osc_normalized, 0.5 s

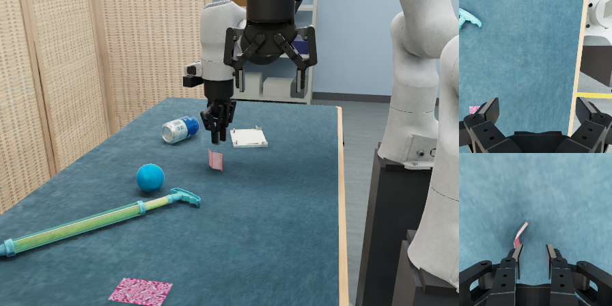R 493 -105 85, 1 -2 -100, -36 -93 2, 25. L 328 249 302, -2 -1 -100, -100 -3 2, 85. Camera 255 967 473, 18 -91 -37, -98 -19 0

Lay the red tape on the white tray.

[0.021, 0.107, -0.003, 0.017, -0.002, 0.148, 0.41, 0.000, 0.000, 0.000, 0.000, 0.000, 0.000, -1.00]
